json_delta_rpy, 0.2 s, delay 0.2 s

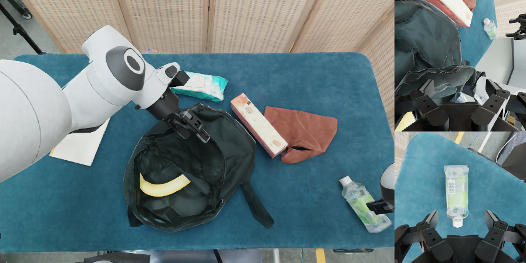R 296 -489 137, 0 2 -100, -54 84 1, 78. L 401 18 207, -36 -65 -67, -32 -59 74, 85. Camera 165 -9 841, 37 4 -93, 9 -100 0

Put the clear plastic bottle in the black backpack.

{"right": {"position": {"x": -0.4, "y": -2.7, "z": -0.9}, "grip": 0.92}}
